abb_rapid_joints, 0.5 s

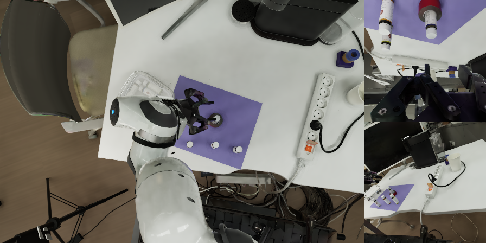R joints 52 21 -17 -127 -47 118 143, 474 133 163, 22 -73 -65, 96 27 2, 51. Camera 328 192 1159, 10 3 -99, 17 -99 -1
MoveAbsJ [51.9,20.7,-17.1,-126.9,-46.8,118.2,143.2], vmax, fine, tool0;
g_MoveTo 50.8;

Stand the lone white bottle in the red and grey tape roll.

MoveAbsJ [52.5,18.3,-17.1,-129.2,-46.9,116.8,143.2], vmax, fine, tool0;
g_MoveTo 49.7;
